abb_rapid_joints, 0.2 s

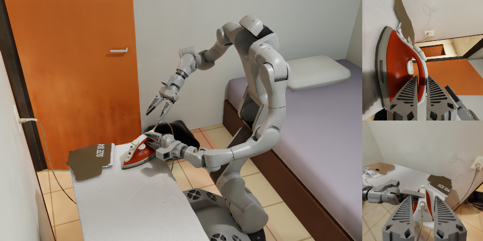R joints -73 -41 -8 -150 78 -66 -39, 478 -44 187, 72 44 -55, 52 -85 0, 74. L joints 70 20 2 -86 -92 58 -10, 533 -2 95, 51 -85 -12, -2 -16 99, 28. Camera 892 1483 1237, -28 -78 -56, -94 34 0
T_ROB_R: MoveAbsJ [-72.7,-41.1,-7.7,-150.3,77.6,-65.6,-38.8], vmax, fine, tool0;
T_ROB_R: g_MoveTo 74.1;
T_ROB_L: MoveAbsJ [69.7,20.2,2.1,-86.0,-92.4,57.8,-10.4], vmax, fine, tool0;
T_ROB_L: g_MoveTo 27.8;

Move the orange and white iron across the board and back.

T_ROB_R: g_MoveTo 75.3;
T_ROB_L: MoveAbsJ [69.8,20.3,2.3,-85.6,-92.2,57.1,-11.7], vmax, fine, tool0;
T_ROB_L: g_MoveTo 0.0;
